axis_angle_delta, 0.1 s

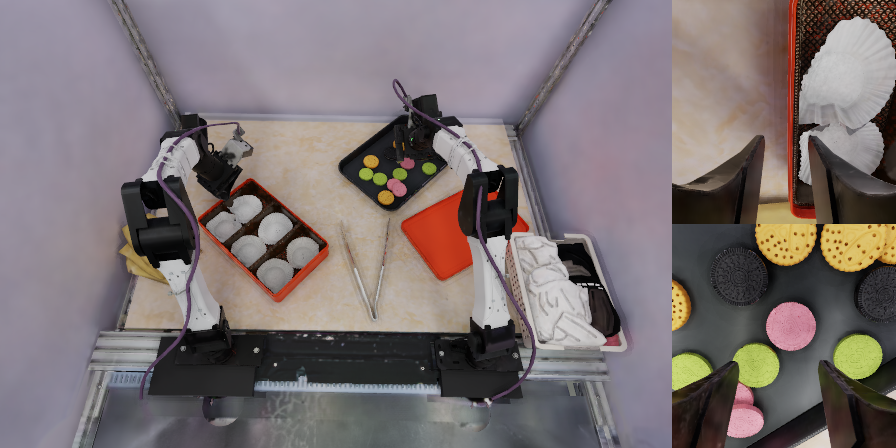R 561 -179 65, 53 10 -84, 16 -99 -1, 60. L 409 356 80, 26 -22 -94, -66 -75 -1, 33. Camera -149 42 932, 48 0 -88, 2 -100 1

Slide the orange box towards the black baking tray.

right position: 1.0 -0.5 0.1; rotation: -0.17 0.35 -0.92 2.7; gripper: 6.0
left position: -0.5 0.0 -1.2; rotation: -0.04 0.99 0.11 0.9; gripper: 3.2
